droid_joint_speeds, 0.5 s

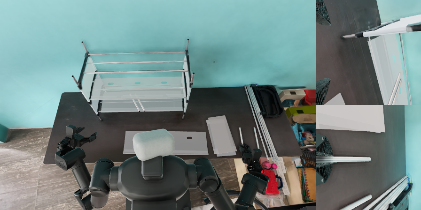R joints 37 -28 -40 -83 -32 4 34, 281 -641 10, 86 -8 -51, -10 -100 0, 10. L joints 13 16 45 -132 -17 54 -81, 372 435 175, 73 -34 -59, -41 -91 2, 92. Camera -129 -34 1360, 50 0 -87, -3 -100 -2

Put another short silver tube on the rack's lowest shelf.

[0.28, 0.01, -0.13, -0.53, -0.10, 0.20, 0.03, 1.00, 0.00, 0.00, 0.00, 0.00, 0.00, 0.00, 0.00, 0.00]
